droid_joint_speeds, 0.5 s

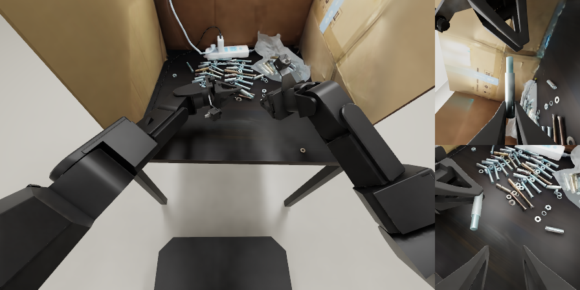R joints -22 23 28 -98 -31 2 59, 604 -124 140, 62 38 -69, 52 -85 0, 39. L joints 39 -8 -45 45 -46 8 57, 654 -40 132, 20 -98 7, -21 -11 -97, 10. Torso joints 60. Base. Camera 220 25 555, 50 0 -87, -1 -100 0

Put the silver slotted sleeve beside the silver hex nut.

[-0.06, -0.13, 0.06, -0.06, 0.03, 0.04, 0.09, 0.60, 0.00, 0.00, 0.00, 0.00, 0.00, 0.00, 0.00, 1.00, 0.000, 0.000, 0.000, 0.000]
